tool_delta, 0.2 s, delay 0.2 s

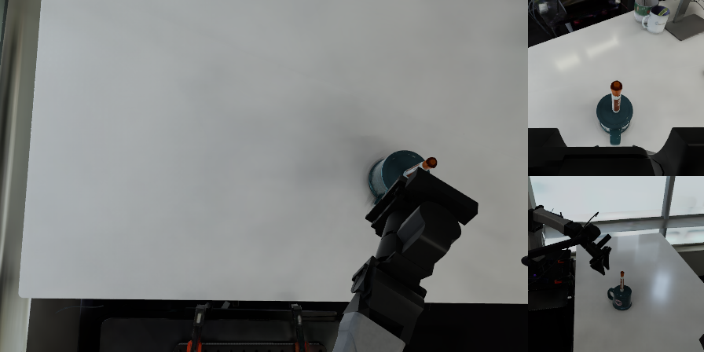R 238 717 70, 42 65 63, 84 -1 -55, 46. Camera 915, 1 98 17, 100 -1 0

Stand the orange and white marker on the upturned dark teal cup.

R506500489500503500499
